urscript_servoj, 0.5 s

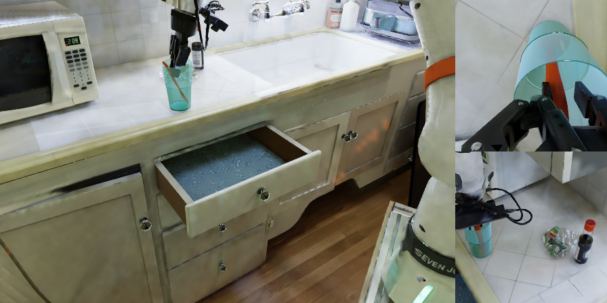R joints -25 34 5 -80 14 122 -78, 719 -222 125, 19 19 -96, -76 65 -2, 31. Camera 107 510 484, 42 -71 -56, -86 -51 0
servoj([-0.4336, 0.6004, 0.0821, -1.3950, 0.2484, 2.1215, -1.3653])
rq_move(164)

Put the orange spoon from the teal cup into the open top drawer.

servoj([-0.4358, 0.6230, 0.0872, -1.3710, 0.2677, 2.1286, -1.3784])
rq_move(165)
